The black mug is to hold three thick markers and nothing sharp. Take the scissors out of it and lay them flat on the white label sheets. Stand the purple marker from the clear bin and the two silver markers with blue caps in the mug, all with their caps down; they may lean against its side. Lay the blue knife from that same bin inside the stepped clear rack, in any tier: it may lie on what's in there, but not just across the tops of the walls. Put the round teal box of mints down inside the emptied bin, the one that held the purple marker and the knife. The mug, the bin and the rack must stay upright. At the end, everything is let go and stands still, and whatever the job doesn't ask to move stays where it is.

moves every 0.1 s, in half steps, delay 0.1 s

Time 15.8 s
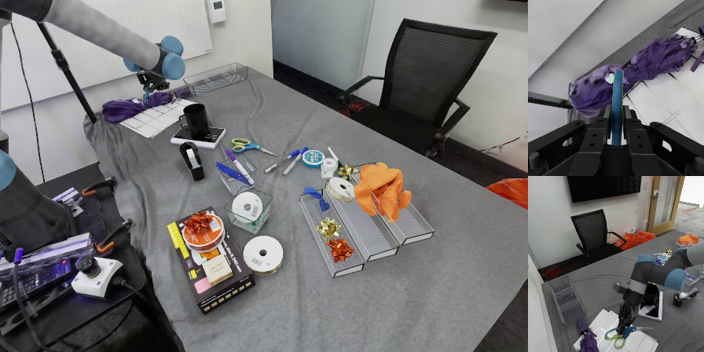C543 R365623525433564538574560529012

R470556507526488517490
R482536504516494510490
R492522500508496504490
R496512500
R498508498
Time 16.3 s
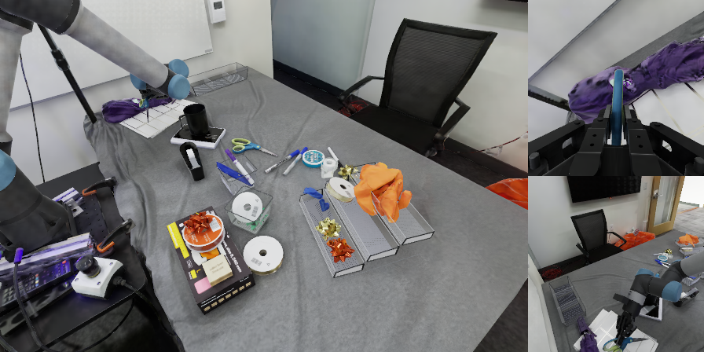C543 R360631526426552542567561542012

R498506498
R500504498
R500504500
hold
hold
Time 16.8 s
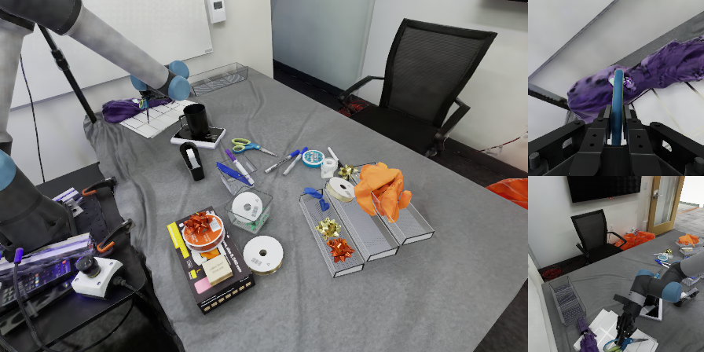C543 R360632526425552542567561543012

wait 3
R500510500
R500522500
R500534500
R500544498
R500544498
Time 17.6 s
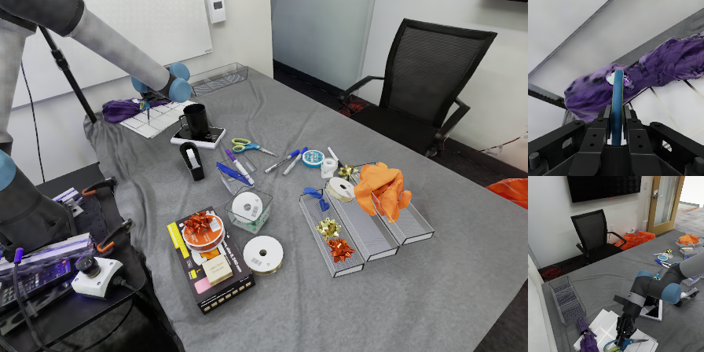C543 R360635526426552542567561543012

R498542498
R498532498
R498520498
R498512498
R498506498
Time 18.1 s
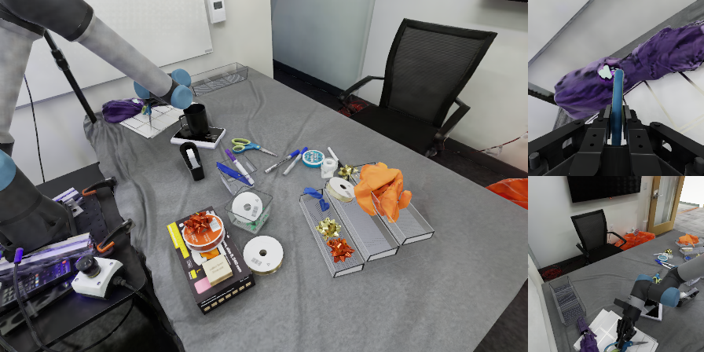C543 R360639526426552542567561543012

R498504500
hold
R500504500500500502526
R500506500500500502526
R506510502500500502526
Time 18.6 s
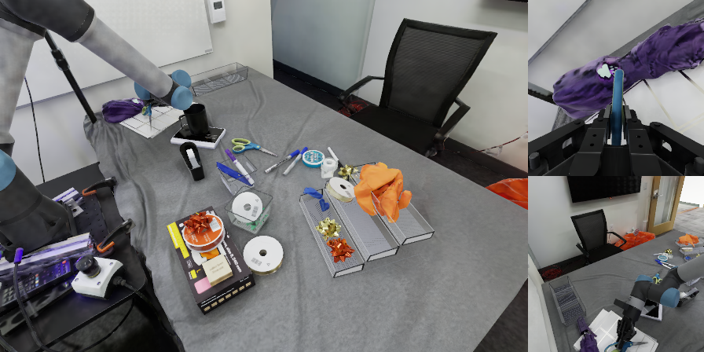C543 R360640526425552542567561543012

R510514506500500500526
R520518512500500500522
R528524519500500500507
R538524525
R543524529
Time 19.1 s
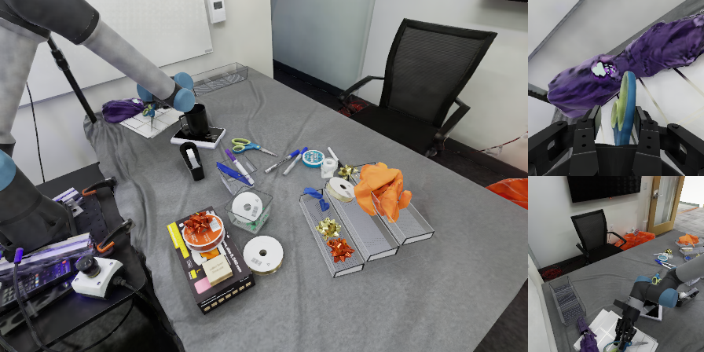C543 R361643527425551542566562543038

R551518533
R559510537
R555504535
R551500533
R538498523
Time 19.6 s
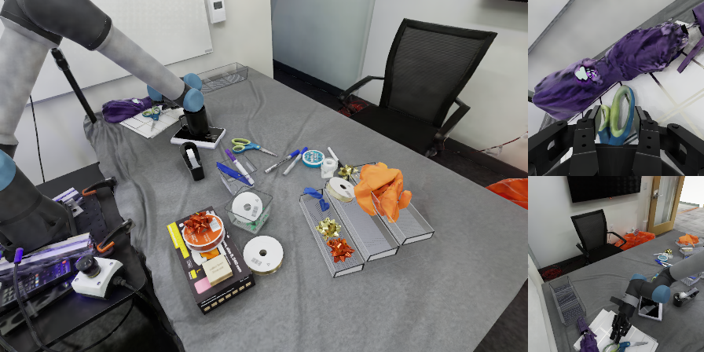C543 R369645532425551542566562542038

R526498515
R516498508
R508498504
R506498504
R504498502
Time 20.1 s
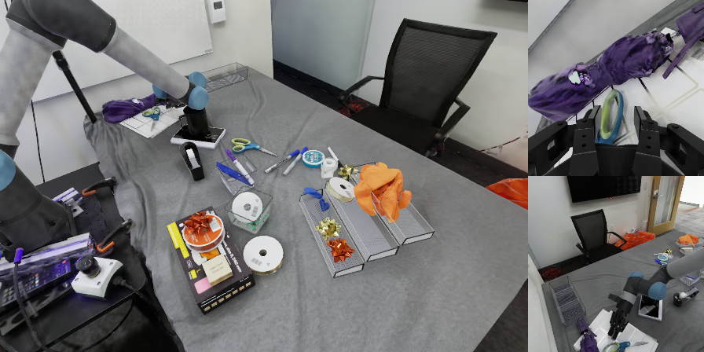C543 R372645534425551542566562543038

hold
hold
hold
hold
hold
R502482498500500500485
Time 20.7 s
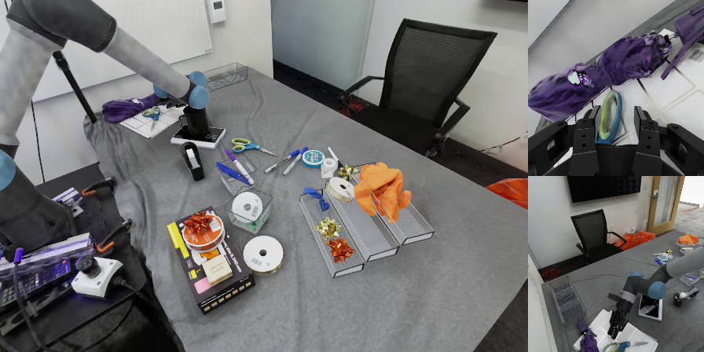C543 R373645534425552542566562543038

R506464494500500500485
R514422488500500498485
R520384480502500496490
R533352463502498492494
R543330445504496488500
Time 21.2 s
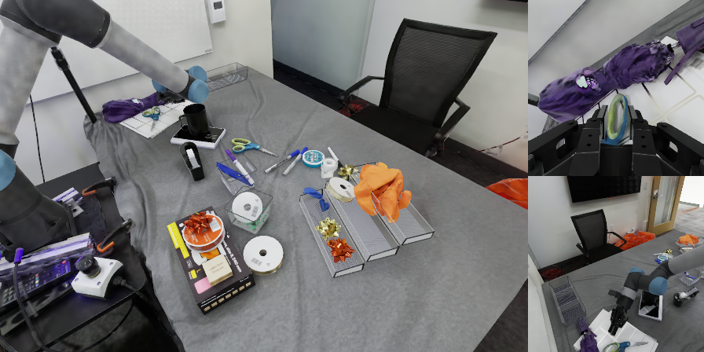C543 R374638533425552542567561543023

R568348411506494482500
R588372382506492476500
R607408356509492472500
R617438340509492470500
R625464330509490470500
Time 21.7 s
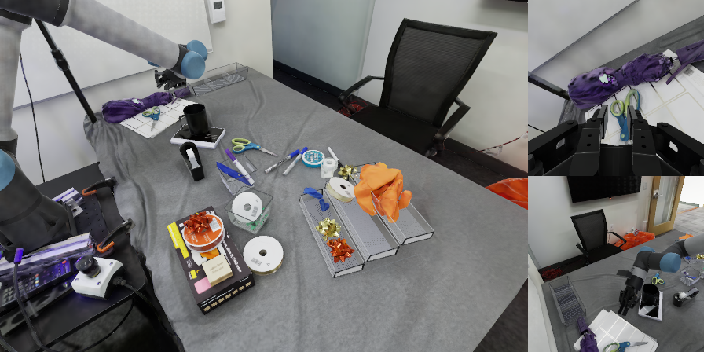C543 R387616518430559541571552547023

R628480325509490470500
R630490323509490470500
R632494321509490470500
R632496321507490470500
R632496321507492470500
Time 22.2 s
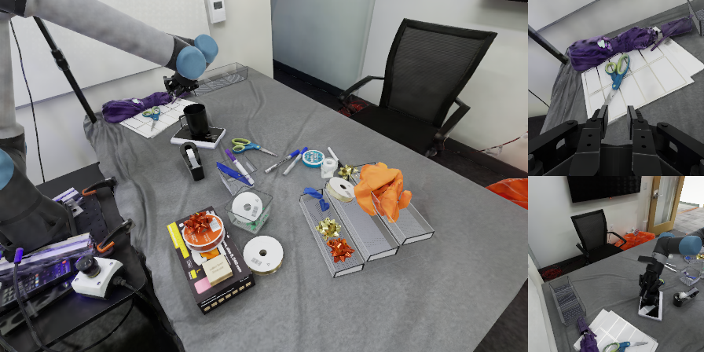C543 R407614492438567541576538553023

R632498321507492470500
R632498321509492470500
R632498321509490470500
R632498321509490470500
R632498323509490470500
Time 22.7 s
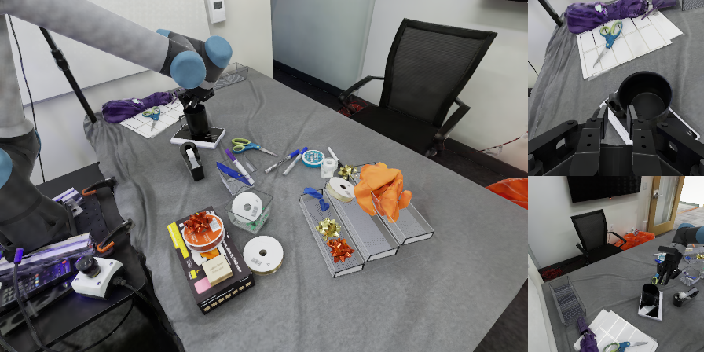C543 R428614465448574541578523558023

R632498323509490470500
R632498323509490470500
R632498323509490470500
R634500323509490470500
R636502323509492468500
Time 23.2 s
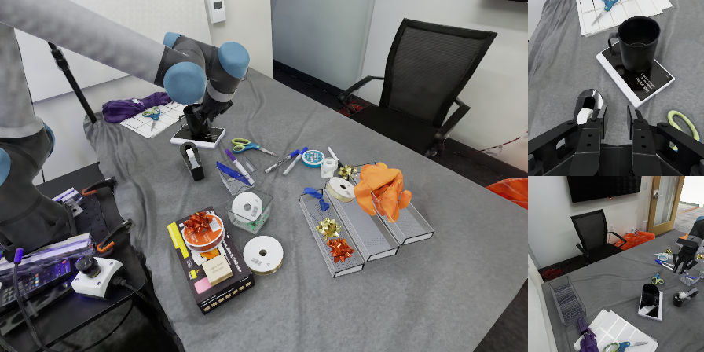C543 R446615441456579542578510562023

R631512327507492470500
R629520333507492470500
R613530352507492474500
R601538372506492476500
R576538401504494480500
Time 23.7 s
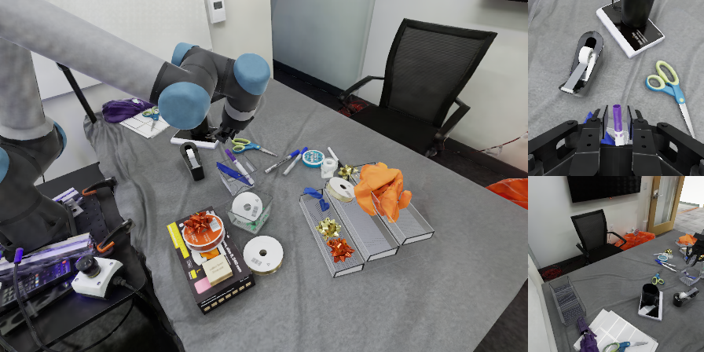C543 R465617417467583544576496565023

R558536425504496484500
R537526453502498490500
R523516472502498494500
R514510486
R508504494
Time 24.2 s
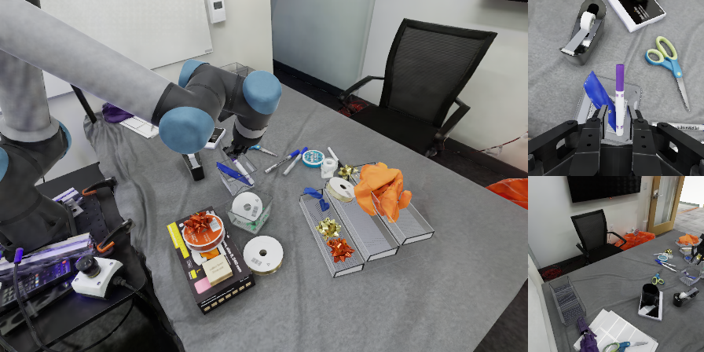C543 R473621406472585545574489567023

R504502496
hold
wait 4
R498516510
R494532520
R485560534
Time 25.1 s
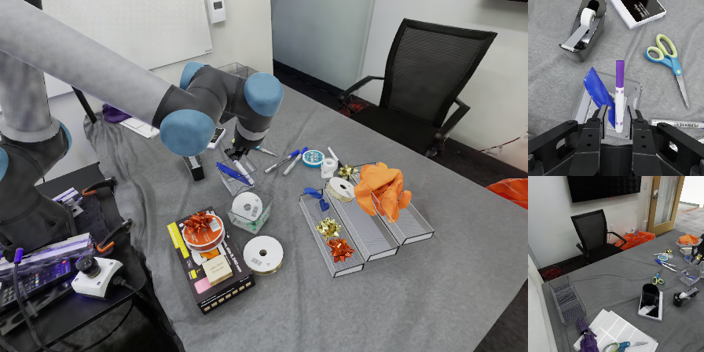C543 R474622405472585545573488567023

R477584548500498500500
R473590551
R471588549
R473574543
R475562536
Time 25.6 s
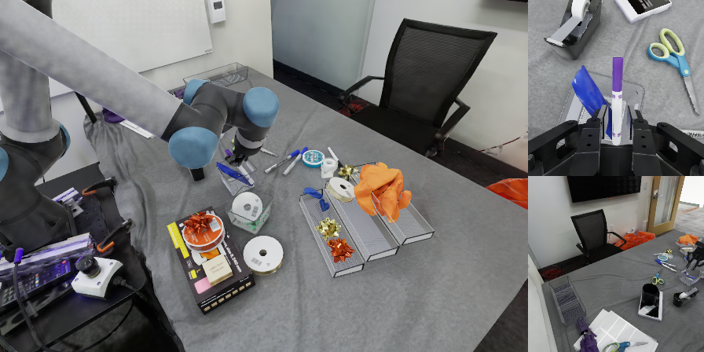C543 R472634411473585545573488568023

R479542526
R486528518
R488516512
R490508510
R492506508
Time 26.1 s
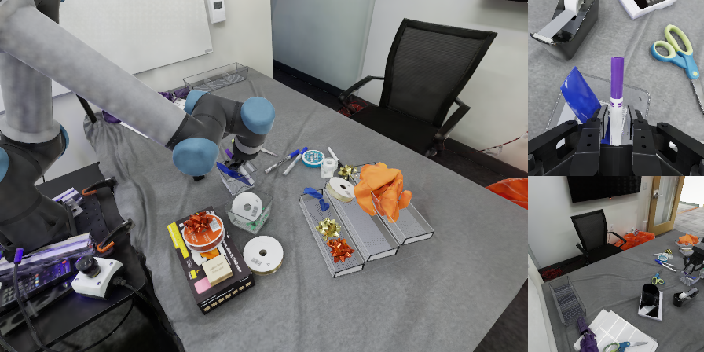C543 R470639414473585544573488568023

R492504506
R494502506
R496502504
hold
hold
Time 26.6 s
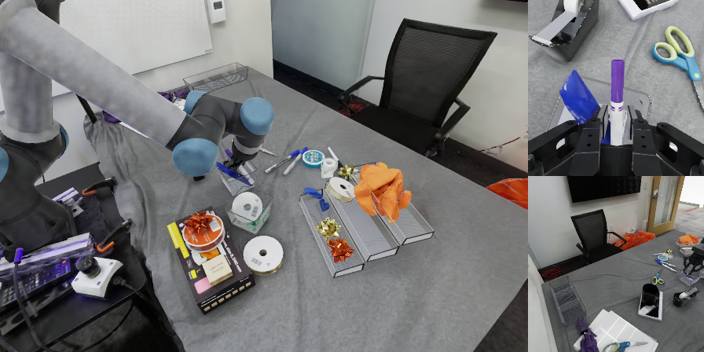C543 R469639415472585545573488568023

hold
hold
R500498498500500500477
R500498498500500500477
R500498498500500500477
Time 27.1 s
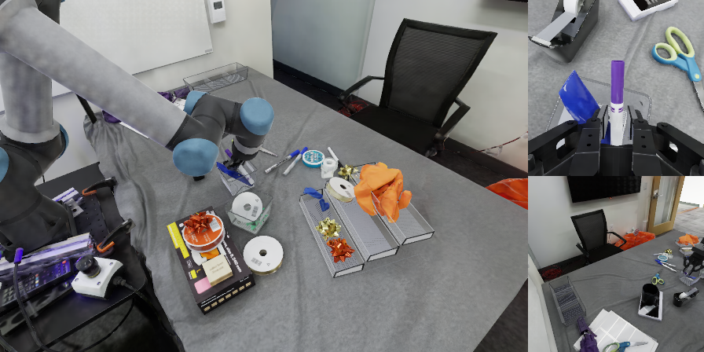C543 R469639415472585545573488568023

hold
R502498498500500500486
R502498498500500500487
R502498498500500500487
R504480498498500500487
R504464496
R496434512486502492490
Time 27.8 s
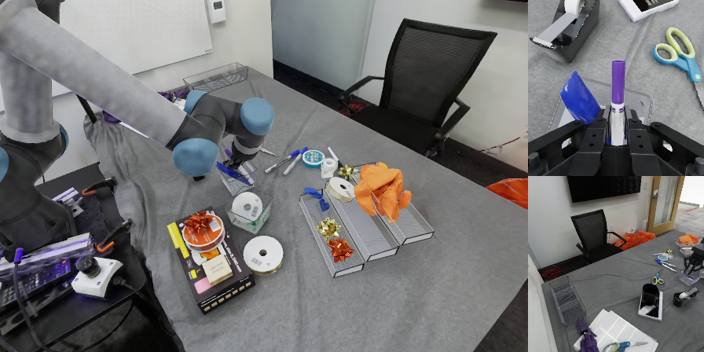C543 R469639415471585545573489568013

R487410528474504483490
R467408555455508471490
R450414579439512461490
R436424597427514453490
R428430609421516448490
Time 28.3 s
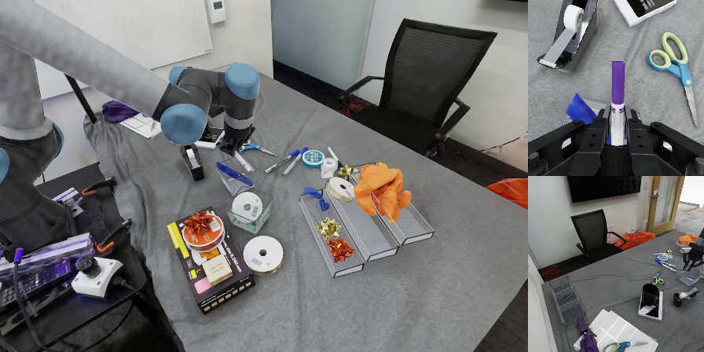C543 R465627421483595527574494567013

R426432615417516444490
R424434617417516442490
R422432618415516442490
R422432618415516440490
R422428620415516440490
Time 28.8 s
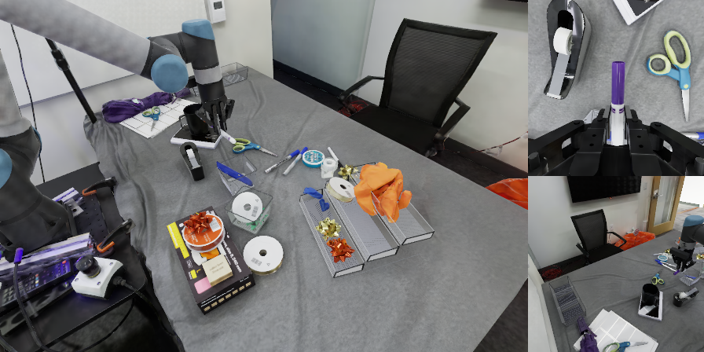C543 R455619436507599487578503563013

R422428622415516440490
R422430622415514440490
R422432624415514440490
R422440624415512442490
R422448624415512442490
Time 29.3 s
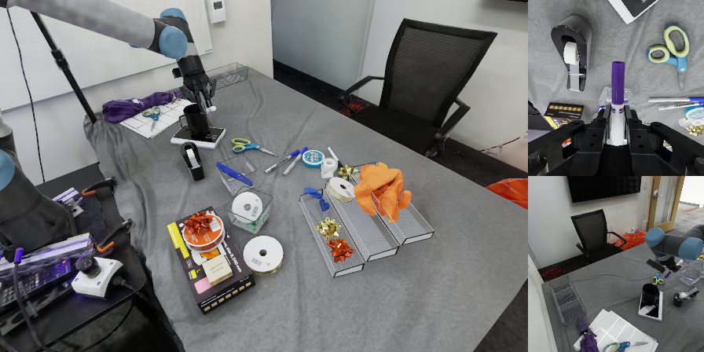C543 R443609453530578444585506553013

R424462621417510444490
R426476617419510446490
R436494603427508453490
R444506591435506457490
R455514571449504465490
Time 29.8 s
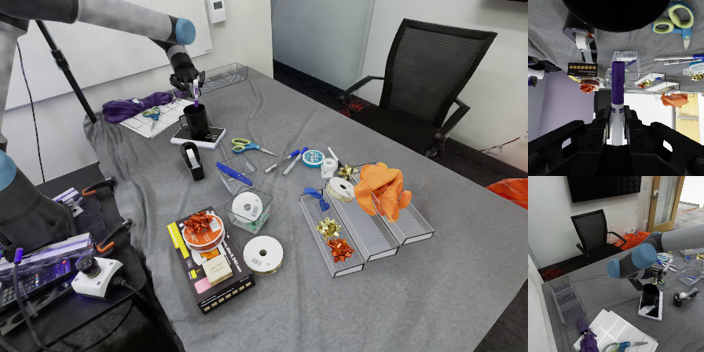C543 R431604471540534415590503544013

R465518555461504473490
R477516538474502481490
R486512524486500490490
R492510514492500494490
R494506508
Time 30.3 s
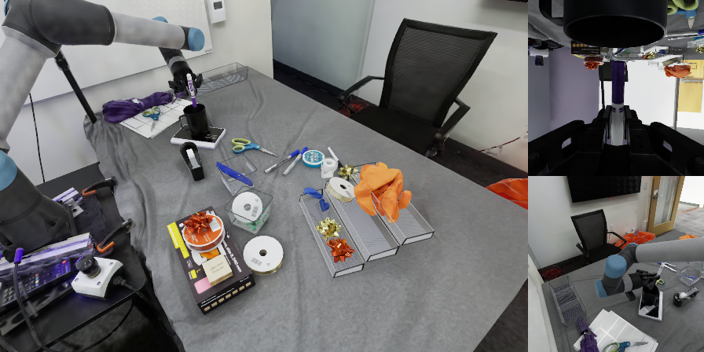C543 R427606477542515410591500542013

R496506506
R498504504
R498504504
R498502502
hold
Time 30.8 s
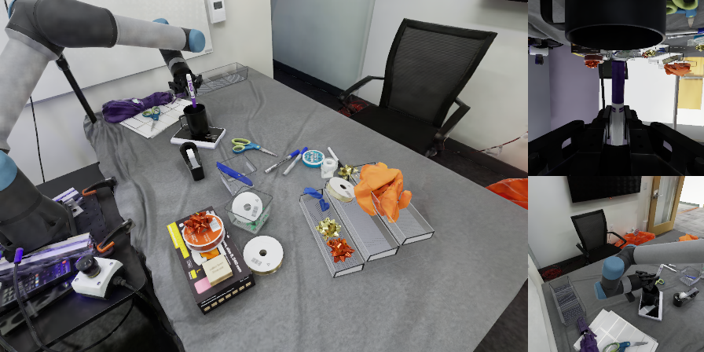C543 R427606478542514410591500542013

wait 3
R500514500
R498528502502500502490
R498550502
R498570502
R498574500
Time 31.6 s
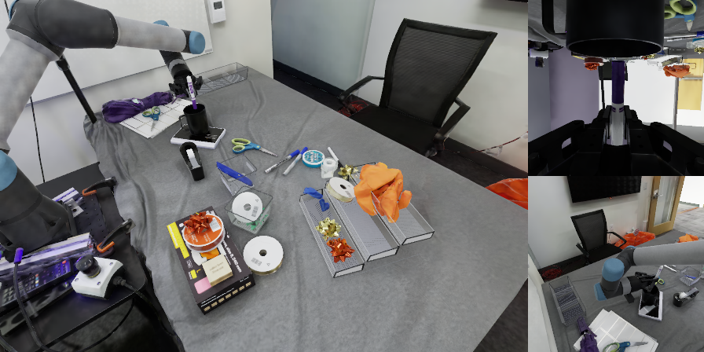C543 R426610479542515410591499542013

R498572500
R498562498
R498552498
R498538498
R498524498
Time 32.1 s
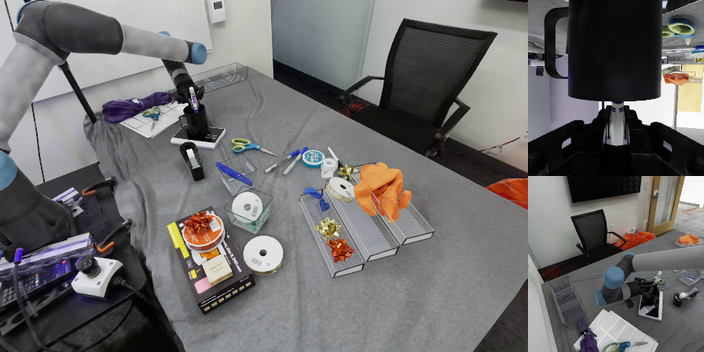C543 R426618479542515410591500542013

R498516498
R500508498
R500506498
hold
hold
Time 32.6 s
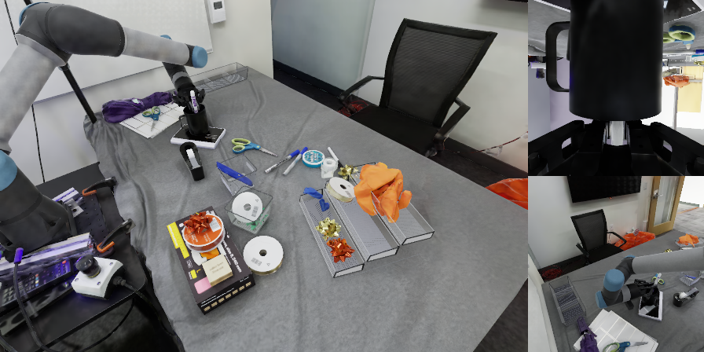C543 R426621479542515410591500542013

hold
hold
R500496500500500500514
R500496500500500500511
R500496500500500500511
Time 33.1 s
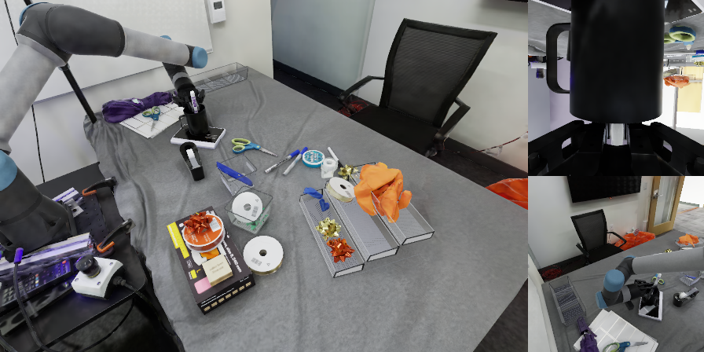C543 R426621478542515410591500542013

R500496500500500500511
R500498500500500500508
hold
hold
hold
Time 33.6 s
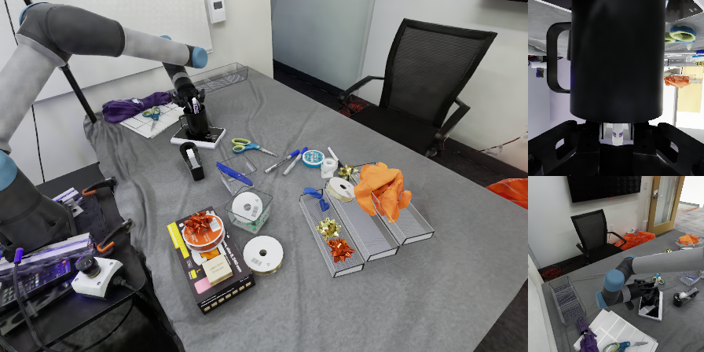C543 R426621478542515410591500542024

R494494518
R485492534
R495472568508504498500
R508456594516506496500
R544444595536516491500
R576436586554524487500
R603456536570532485500
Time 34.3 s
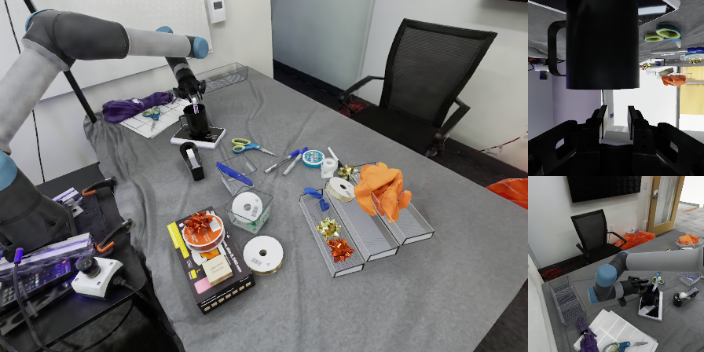C543 R428615489539522410592494539024

R620478492582538484500
R629502447588540482500
R634520415594542480500
R634532391594542480500
R634540379596544478500
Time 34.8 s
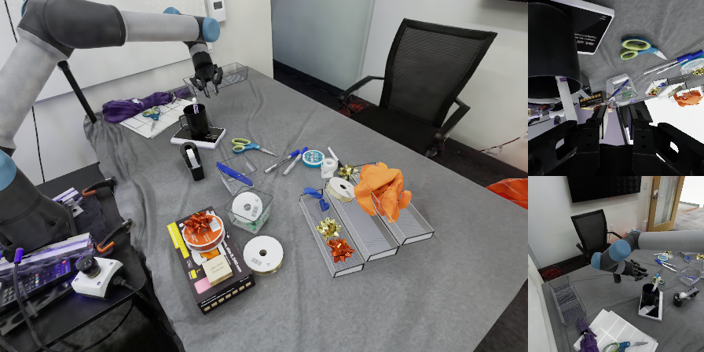C543 R446614485525557421596475512024

R633544371596544478500
R633546369596544478500
R631546367596542478500
R633544367596542478500
R633544367596542478500
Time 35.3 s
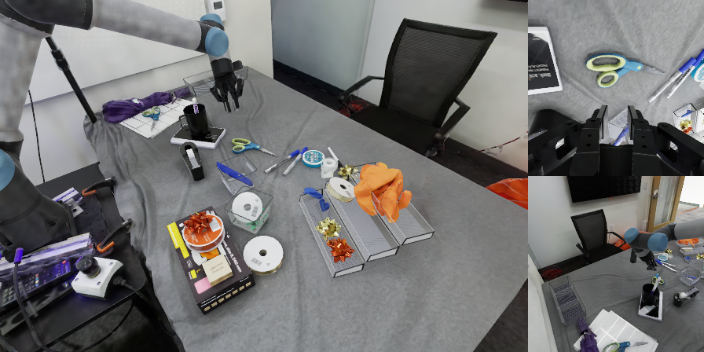C543 R466622465517587453591468475024

R633542367596542478500
R633540367594544478500
R633540367594544478500
R631542371592542480500
R627544372590540480500
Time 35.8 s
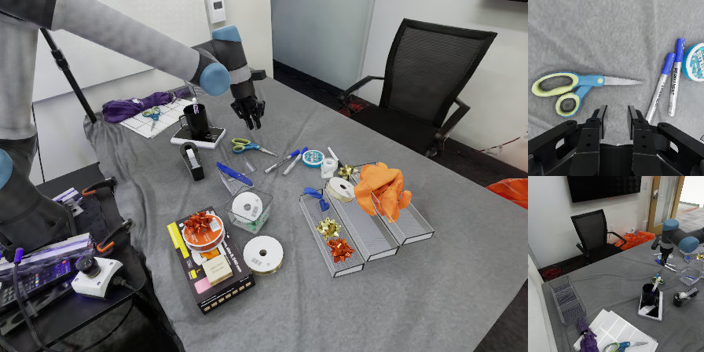C543 R486629446521598496579480441024

R608556390578534482500
R590568408564530485500
R561570435544520489500
R539568457528514495500
R521552474516508496500
